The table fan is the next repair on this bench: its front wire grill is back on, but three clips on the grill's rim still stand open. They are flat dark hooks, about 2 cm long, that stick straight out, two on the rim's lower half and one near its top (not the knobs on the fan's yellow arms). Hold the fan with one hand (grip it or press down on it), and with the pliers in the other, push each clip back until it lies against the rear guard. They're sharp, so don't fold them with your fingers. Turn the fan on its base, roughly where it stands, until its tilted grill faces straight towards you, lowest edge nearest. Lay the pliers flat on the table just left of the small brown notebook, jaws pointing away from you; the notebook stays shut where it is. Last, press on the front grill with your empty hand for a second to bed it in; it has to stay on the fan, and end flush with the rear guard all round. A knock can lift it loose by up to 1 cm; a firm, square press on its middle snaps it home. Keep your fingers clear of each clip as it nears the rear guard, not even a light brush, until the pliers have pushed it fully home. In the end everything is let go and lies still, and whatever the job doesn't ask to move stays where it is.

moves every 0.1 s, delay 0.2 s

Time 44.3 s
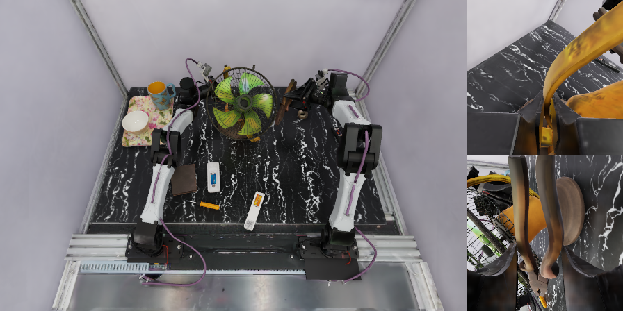C559 R551698435425535556543590502049 L495705458592492539532455416009

R498503503 L506500483496510499492
L506500483496510499492
L506500483496510499492
R502499500 L506500483496510499492
R502499500 L506500483496510499492
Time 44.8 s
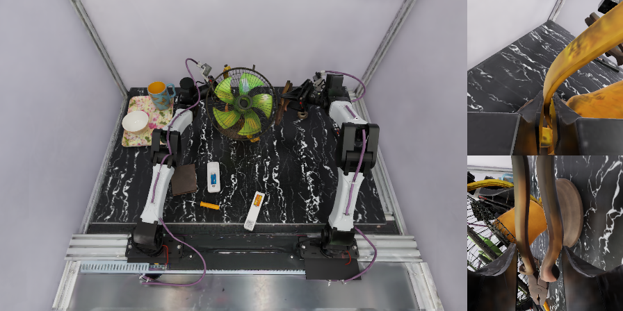C559 R549700436426536557543590498049 L495705458592492539532455416009

L506500483496510499492
L506500483496510499492
L506500483496510499492
L506500483496510499492
L506500483496510499492
L506500483496510499492
R508502497 L506500483496510499492
R515505495 L506500483496510499492
R523506491 L506500483496510499492
R529506487 L506500483496510499492
R538502482502500499490 L506500483496510499492
R541496478503501497490 L506500483496510499492
R540482478507504493490 L506500483496510499492
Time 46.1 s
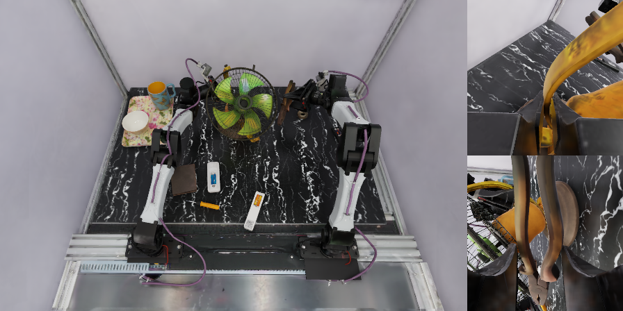C559 R554700437427536558544590499049 L495705458592492539532455416009

R537463480513506490490 L506500483496510499492
R532448484518508486490 L506500483496510499492
R530444489521510483490 L506500483496510499492
R528449495521513481490 L506500483496510499492
R527459499520514480490 L506500483496510499492
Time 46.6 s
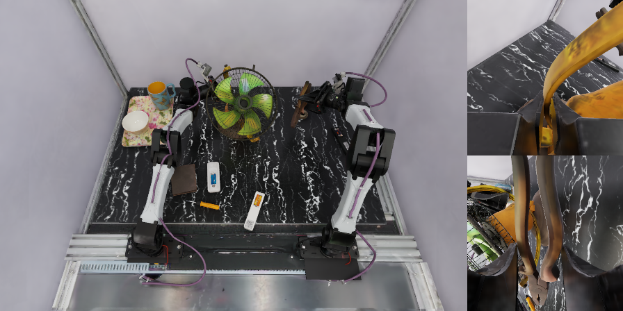C559 R568696433435536566551586503049 L495705458592492539532455416009

R524465503518516479490 L506500483496510499492
R523466505518517479490 L506500483496510499492
R518462508519518478490 L506500483496510499492
R514456509520518478490 L506500483496510499492
R506450512522517478490 L506500483496510499492
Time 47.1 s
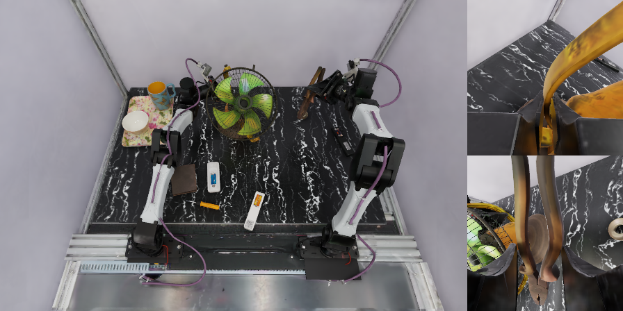C559 R575682434452532582569572512049 L495705458592492539532455416009

R500446513522518478490 L506500483496510499492
R498441515523519479490 L506500483496510499492
R497435516524521480490 L506500483496510499492
R493425517526523481490 L506500483496510499492
R491413517529525482490 L506500483496510499492
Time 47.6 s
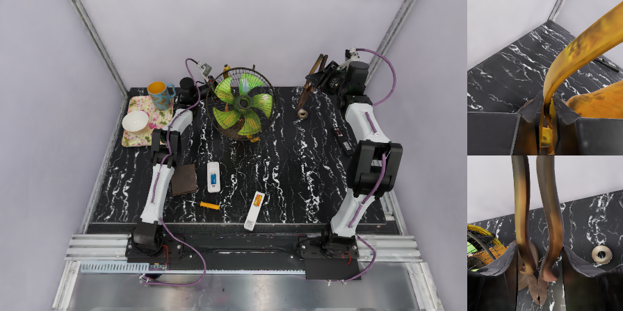C559 R573673439470527591583555511049 L495705458592492539532455416009

R498421512526520487490 L506500483496510499492
R493420509526522489490 L506500483496510499492
R490423508525525491490 L506500483496510499492
R478423505525529493490 L506500483496510499492
R464423503526530495490 L506500483496510499492
